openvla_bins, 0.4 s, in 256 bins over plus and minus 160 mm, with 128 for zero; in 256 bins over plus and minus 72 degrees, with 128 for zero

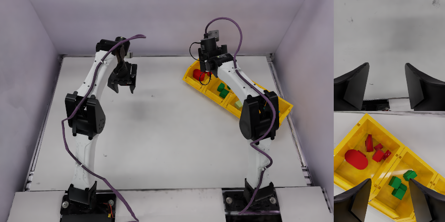R 213 -208 1042, 24 -35 91, 96 -6 -28, 60. L -180 -92 1001, 3 33 94, 100 2 -4, 60. Camera 952, 1 -51 -86

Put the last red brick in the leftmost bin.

128 128 128 128 128 128 160 128 128 128 128 128 128 162
